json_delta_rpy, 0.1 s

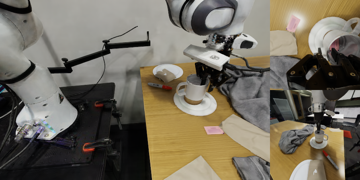R 609 49 107, 0 0 -100, -44 90 0, 34. Camera 327 -358 459, -2 78 -63, 99 -5 -9

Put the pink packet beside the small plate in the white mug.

{}
